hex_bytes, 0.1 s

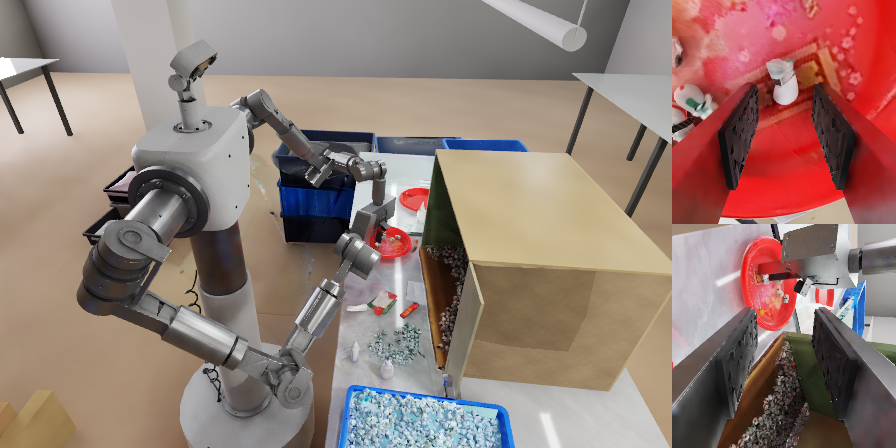R 97 752 1020, 26 53 81, 29 -84 46, 30. L 152 946 1262, 0 100 0, -68 0 -74, 30. Base. Camera 967, 0 56 83, 100 0 0

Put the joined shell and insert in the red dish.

800800800800800800ADA7F38127F27F67FD807AE7800800800
